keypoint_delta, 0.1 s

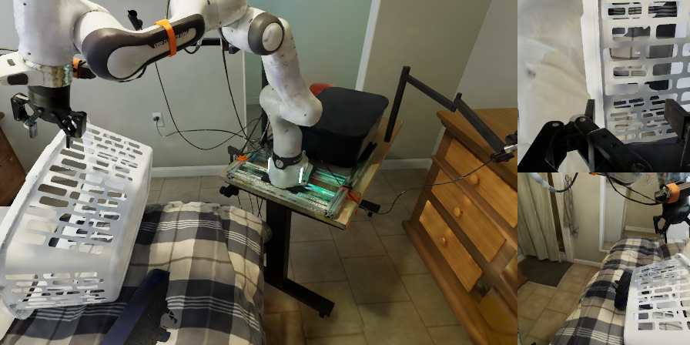R -491 363 631, -37 93 8, 93 37 4, 70. Camera 900, 0 59 81, 100 0 0

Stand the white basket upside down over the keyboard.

R438485529512514478525502486
